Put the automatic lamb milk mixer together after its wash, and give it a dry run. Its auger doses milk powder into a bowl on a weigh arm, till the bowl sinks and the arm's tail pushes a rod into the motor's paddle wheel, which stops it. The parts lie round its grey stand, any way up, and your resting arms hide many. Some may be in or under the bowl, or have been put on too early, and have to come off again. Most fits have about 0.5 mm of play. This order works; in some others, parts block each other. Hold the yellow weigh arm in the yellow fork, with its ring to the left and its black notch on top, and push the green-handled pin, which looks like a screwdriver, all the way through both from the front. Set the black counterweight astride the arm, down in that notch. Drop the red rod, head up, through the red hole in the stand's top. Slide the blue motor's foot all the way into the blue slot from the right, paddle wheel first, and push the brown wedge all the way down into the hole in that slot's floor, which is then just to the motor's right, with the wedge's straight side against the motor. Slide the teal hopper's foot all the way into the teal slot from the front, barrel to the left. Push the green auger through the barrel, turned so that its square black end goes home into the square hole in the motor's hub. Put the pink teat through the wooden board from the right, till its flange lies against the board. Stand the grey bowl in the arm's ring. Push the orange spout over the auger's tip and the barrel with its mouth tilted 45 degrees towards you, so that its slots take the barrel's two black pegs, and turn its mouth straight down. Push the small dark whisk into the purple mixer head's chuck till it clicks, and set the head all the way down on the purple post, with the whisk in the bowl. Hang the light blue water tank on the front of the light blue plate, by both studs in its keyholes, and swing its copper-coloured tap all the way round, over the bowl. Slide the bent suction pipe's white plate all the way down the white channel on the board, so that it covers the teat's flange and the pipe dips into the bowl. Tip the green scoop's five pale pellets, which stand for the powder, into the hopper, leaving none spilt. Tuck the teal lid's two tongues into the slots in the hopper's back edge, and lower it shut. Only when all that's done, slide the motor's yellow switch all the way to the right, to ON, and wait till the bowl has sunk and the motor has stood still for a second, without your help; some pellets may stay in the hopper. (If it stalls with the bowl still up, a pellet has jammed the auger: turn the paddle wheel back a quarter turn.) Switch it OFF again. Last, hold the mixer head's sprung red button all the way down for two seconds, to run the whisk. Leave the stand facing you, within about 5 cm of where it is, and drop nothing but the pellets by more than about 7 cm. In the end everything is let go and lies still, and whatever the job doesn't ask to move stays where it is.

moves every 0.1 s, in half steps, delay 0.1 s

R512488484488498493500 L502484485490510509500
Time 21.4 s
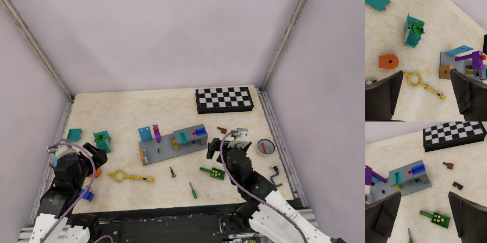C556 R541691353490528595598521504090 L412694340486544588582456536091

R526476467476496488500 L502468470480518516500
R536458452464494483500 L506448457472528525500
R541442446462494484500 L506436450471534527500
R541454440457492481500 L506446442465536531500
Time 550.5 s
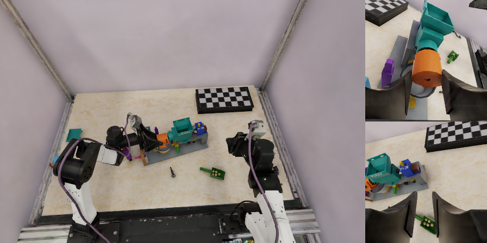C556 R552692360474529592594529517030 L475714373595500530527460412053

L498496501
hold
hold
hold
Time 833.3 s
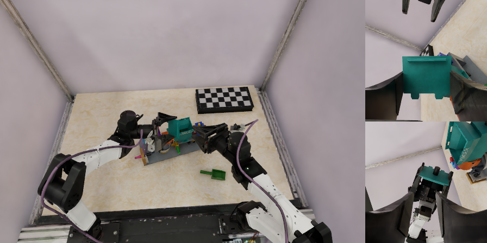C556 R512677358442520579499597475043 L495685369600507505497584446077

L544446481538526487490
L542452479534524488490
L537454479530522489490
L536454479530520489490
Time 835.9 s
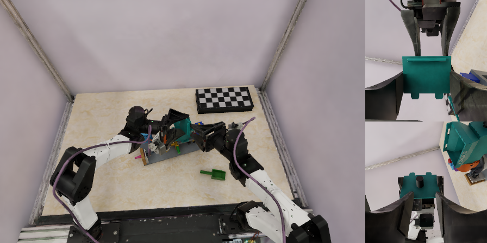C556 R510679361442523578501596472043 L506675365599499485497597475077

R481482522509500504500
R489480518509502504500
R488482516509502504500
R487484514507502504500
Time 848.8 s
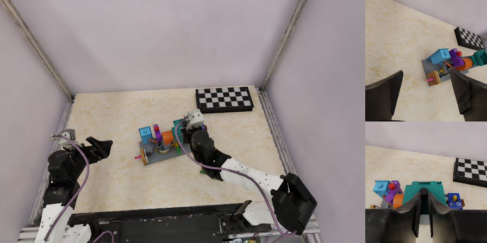C556 R504685374468512594595501532015 L419688352516525596588452497090

R508546512498506494490 L504498505
R505546511499504496490 L504496507
R510540507497504497490 L504496505
R510540507497504497490 L504496505
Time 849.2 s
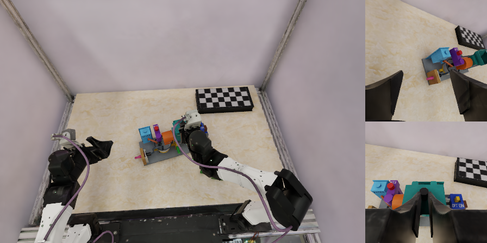C556 R503688376469512594595500532015 L419688352516526595587451498090

R511540509497504497490 L503496503
R510540507497504497490 L501494502
R510544507496504495490 L501494502
R508544506496502495490 L501494502
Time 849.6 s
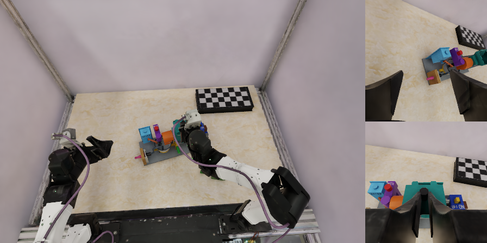C556 R503689378470511595595500531015 L419689352516526595587451499090

R507542504 L501494502
R509540502496502495490 L501494502
R510536499 L501494502
R512532497 L501496502
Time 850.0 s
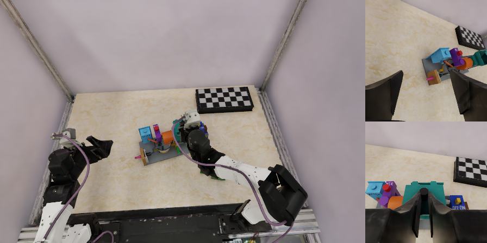C556 R503690379470511595595499530015 L419688352516526595587451498090

R512534497
R512534497495502497490
R510530497
R506518500
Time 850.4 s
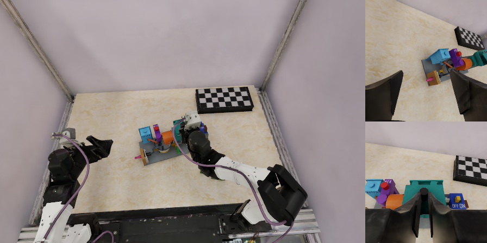C556 R504693378470513595595499530015 L419688353517525595587452497090

R502506499
hold
hold
hold
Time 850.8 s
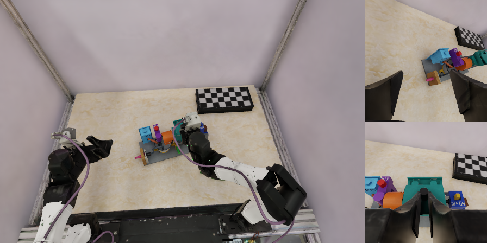C556 R504695378471513595595498530015 L419688353517525595588452497090

hold
R500500500
R501502502
R499502504
R499504504
R499504504
R499504504
R498500507
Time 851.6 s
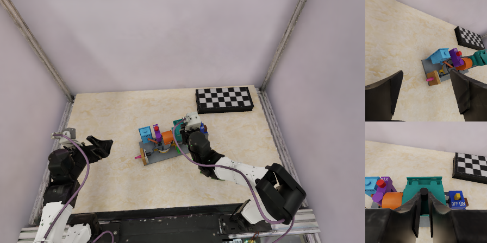C556 R504695379471514595596498529015 L419688353517525595588452497090

R498498507
R497498505
R495496504
R495494504
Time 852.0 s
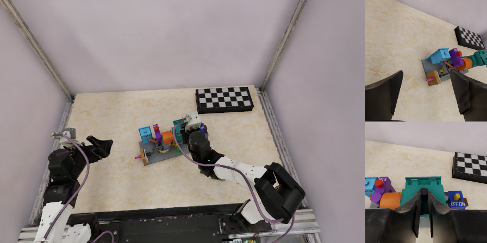C556 R504696379472514595596498529015 L419688353517525595588452497090

R495494504
R497494503
R496494501
R496494501
R496494501
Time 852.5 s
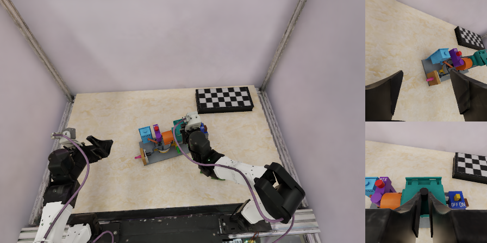C556 R504696379471514595596499529015 L419688353517525595588452497090

R496494501
R496494501
R496494501
R498494501
R498496501
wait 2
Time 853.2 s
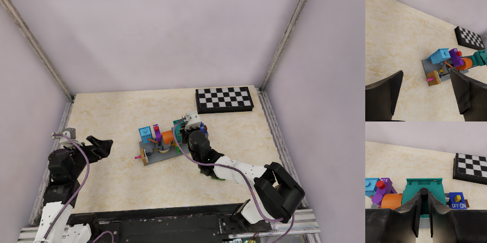C556 R504695380471513595596499530015 L419688353517525595588452497090

R501500502
R501500504
R500500506
R500502506
R499504504
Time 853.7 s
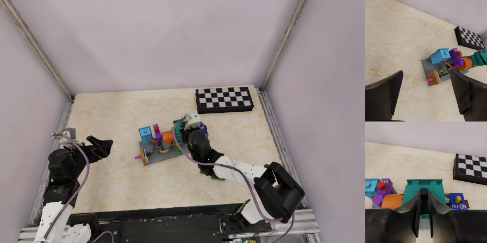C556 R504695380471513595596499530015 L419688353517525595588452497090

R501502504
R501502504
R501502504
R501502504
R501502504
R501502504
R501502504
R500502506
R498502509
R497502511
R498502515
R496502516
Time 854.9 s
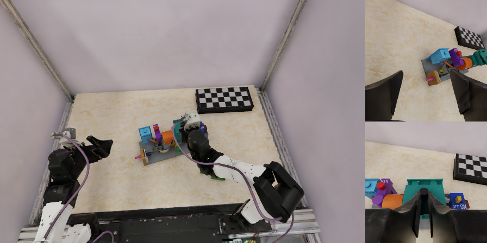C556 R503695381471514595596499529015 L419688353517525595588452497090

R497496511
R499496502
R500496500
R500496500
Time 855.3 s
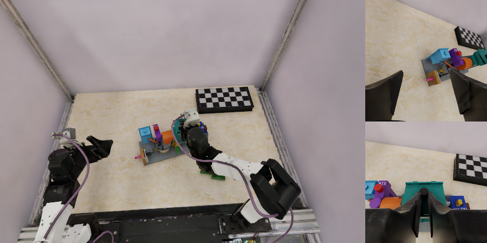C556 R503696383471514595596499529014 L419688353517525595588452497090

R500496500
R500496500
R500496500
R500496500
R500496500
R500496500
R500496500
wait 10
R499500498
R499502496505500503490
R499504496509500502490
R498506494511500503490
R498508494511500503490
R499510496511500503490
R501510496511500503490
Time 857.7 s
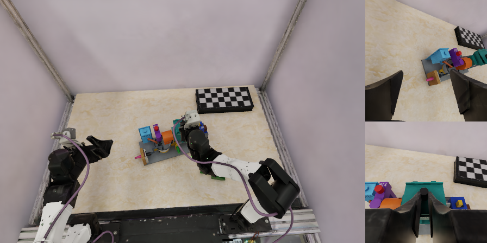C556 R503696383470510595595499530014 L419688353517525595588452497090

R501510496511502503490
R501508496509502502490
R501508498
R501508498
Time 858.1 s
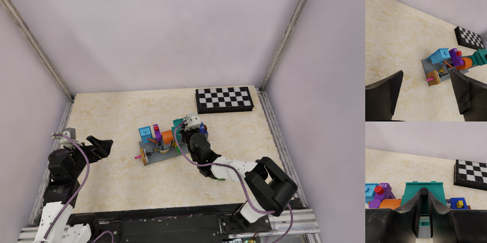C556 R503696382470504595595499530014 L419688353517525595588452497090

R501508498
R501508498
R501508498
R501508498
R501508498
R499506498
R499504498500500500490
R497502497
R497502497
R494502495
R497502497
R497502497
R497502497
R497502497
R497502497
R497502497
R497502497
R498502499
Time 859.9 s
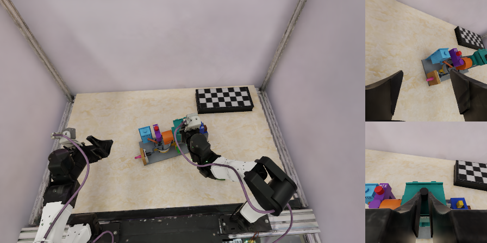C556 R503696382470504595595499530015 L419688353517525595588452497090

hold
hold
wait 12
R500500500500500500526
R502500501500502500526
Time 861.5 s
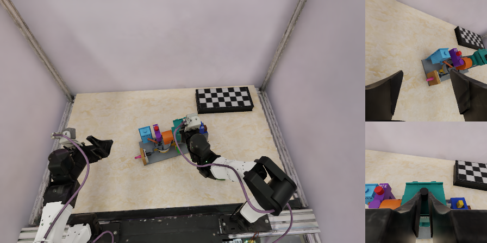C556 R503696382471503596596499529015 L419688353517525595588452497090

R502500501500502500524
R507510502
R509516504494504493500
R509520504494504493500
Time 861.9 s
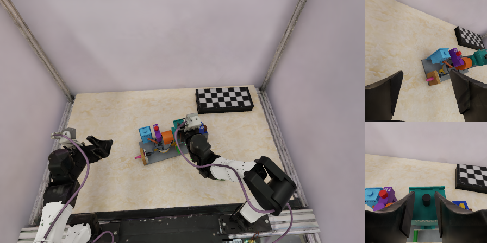C556 R502693382470500595595501530039 L419688353517525595588452497090

R509520504493504492500
R509520502494504493500
R509518502494504493500
R509514502494502495500
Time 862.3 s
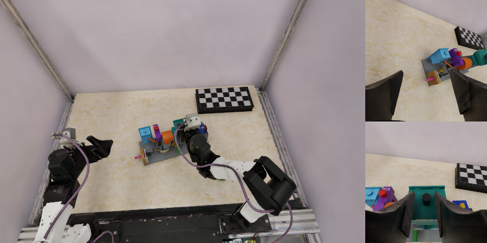C556 R502694382470501595595501530039 L419688353517525595588452497090

R509512502494502495500
R507506502
hold
R500494500
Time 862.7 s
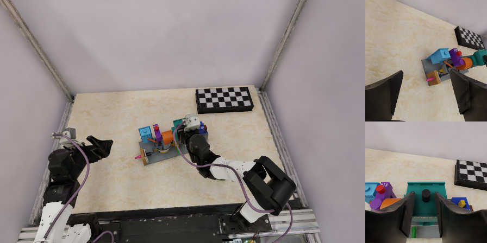C556 R502697382470504595595499530039 L419688353517525595588452497090

R500492500
R500492500
R502492501
R502492501
R501492502
R500494500
R500494500
R500494500
R500494500
R500494500
R500494500
R500494500
R500494500
R501496502
hold
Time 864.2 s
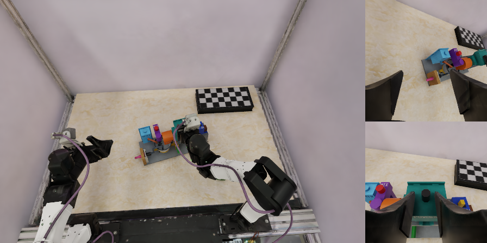C556 R502696382470504595595499530039 L419688353517525595588452497090

hold
R501492502
R501486502
R501476502
R501470502
R501460502
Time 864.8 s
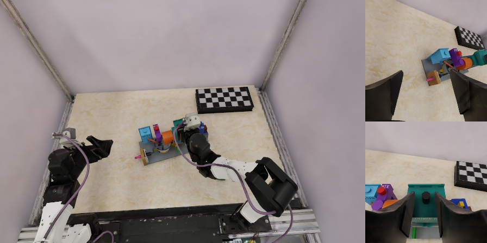C556 R502694382470503595595499530039 L419688353517525595588452497090

R503456503
R502472501
R502492501
R502514499496500495500
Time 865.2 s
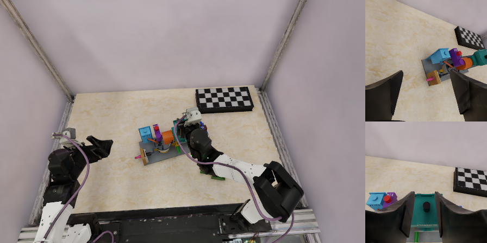C556 R502685382470501595595501530039 L419688353517525595588452497090

R502522501494500493500
R501520502496500495500
R501518502496500495500
R501516502
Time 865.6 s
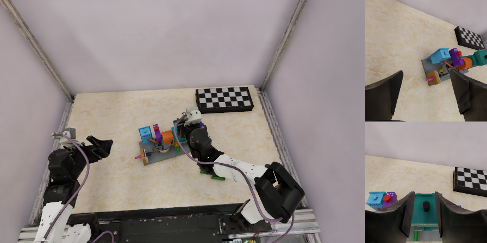C556 R502686382470502595595500530039 L419688353517525595588452497090

R501514502
R501514502
R500514500
R498512501
R498510501
R499506498
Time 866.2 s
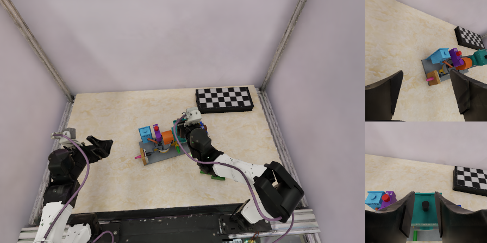C556 R502687383470503595595500530039 L419688353517525595588452497090

R499504498
hold
hold
R520492503490494495487 L523502500503510512500
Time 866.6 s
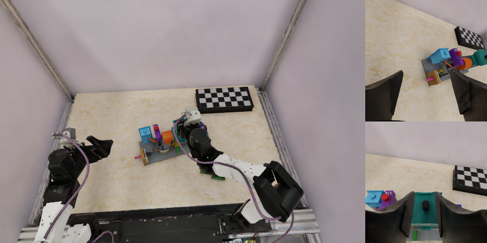C556 R502687383470503595595499530039 L419688353517525595588452497090

R540482507480488489487 L546504499505518524500
R560474512471482486490 L564508498509526537500
R562454511469476488500 L565512500511528545500
R551470504468470489500 L555516503516524547500
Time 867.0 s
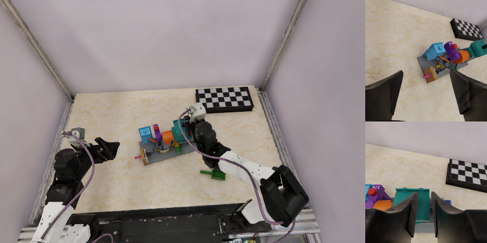C556 R511687386470515594595496531027 L427689352526526593590459486090

R544506495460466485500 L550514506518520549500
R532550489455464482500 L550512508522520548500
R525570484455462480500 L551506512526522547500
R508580483461464482500 L550506513530522545500
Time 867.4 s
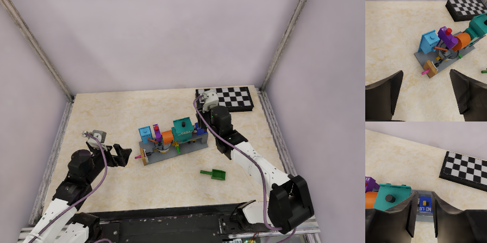C556 R522687388463532587592496540027 L438694350535529589593479471090

R495586485466466485500 L552506514532522545500
R487556485479474492500 L554506513533522542500
R485520492491482496500 L556504515535522542500
R488492495499488502500 L556506515537522539500
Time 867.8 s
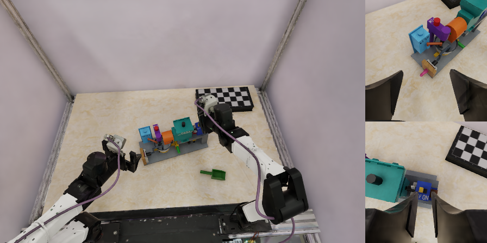C556 R524700386457550575586498551027 L448700350542531585590502456090

R490482501503492503500 L558506514538524539500
R490480503503494503500 L560506514540524536500
R493480504505496503500 L560506514541524534500
R493480504505496503500 L565508514543524533500
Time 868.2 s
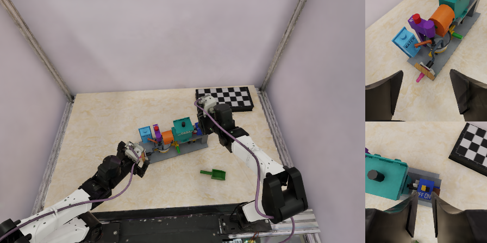C556 R523701386455551573585499553027 L458707350548532582579525444090

R495482504 L565506514544526531500
R497486503 L565504514543524527500
R499490502 L558496514542522521500
R501494502 L550488514540518515500
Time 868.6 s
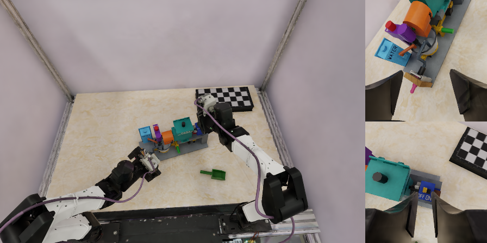C556 R522699386453550573584499555027 L467716350554533577563545437090

L533474513533512507500
L529472512530508504500
L526474509526508503500
L527482507524508503500
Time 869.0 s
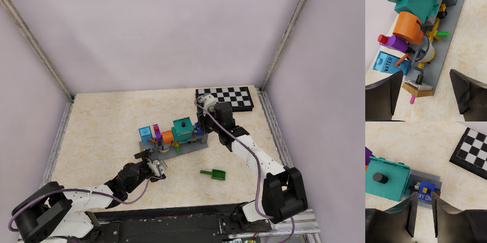C556 R522699386453550573584499555027 L472718351558529576554556437090

L524488505520508503500
L523486506519506501500
L522486504517506501500
L521486502517506501500
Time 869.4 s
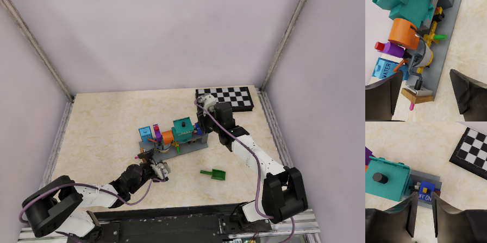C556 R522699386453550573584499555027 L475720351560528575549562438090

L521486502517506501500
L516482504515504500500
L512480505512502499500
L507476504511500495500
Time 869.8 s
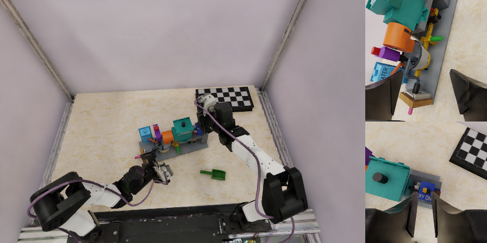C556 R522699386453550573584499555027 L477722351561527574545565439090

L507476504509500495500
L507478504509500495500
L507480502507500496500
L507482502507500496500
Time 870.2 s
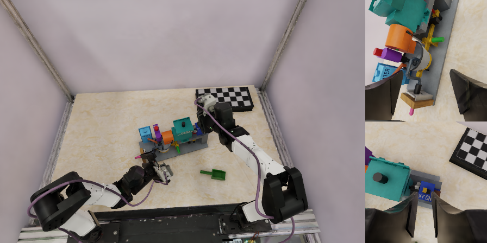C556 R522699386453550573584499555027 L477721351561526575546566440090

L505486503505500496500
L503490503
L501496502
hold
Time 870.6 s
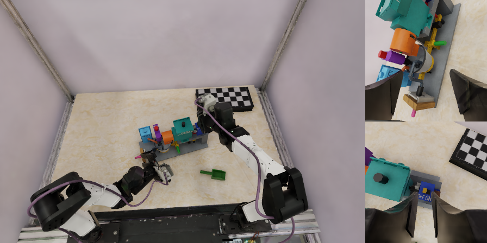C556 R522699386453549573584499555027 L478719351562523575547567442090

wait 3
R499510502
R495518506
R493524506
R493536506
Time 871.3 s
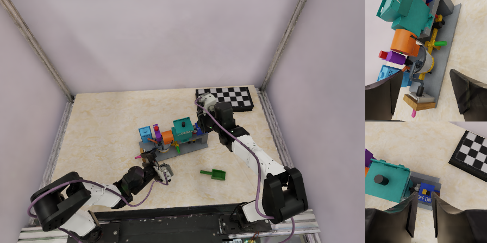C556 R522698387453548574584498555027 L478718351562522576547567442090

R493550504495498497500
R491562505493498496500
R492574502490498495500
R491578498488498495500
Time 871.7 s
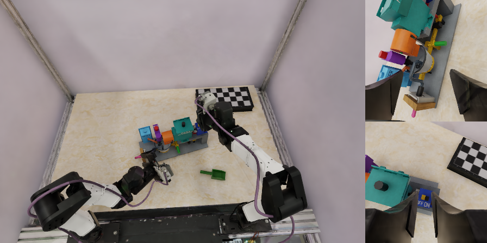C556 R521697389452544576584497555027 L478718351562522576547567442090

R494568495488498495500
R496558493490498495500
R504550493490500495500
R511550495490500495500
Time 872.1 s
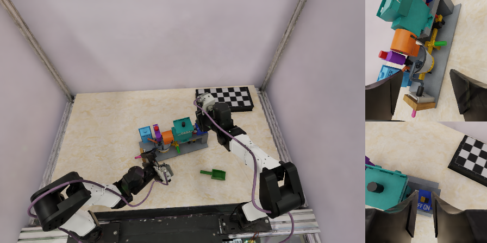C556 R521700390452545576584497555027 L478718351562522576547567442090

R517552493488500495500
R519552494488500495500
R519552492488498495500
R514552490488496495500
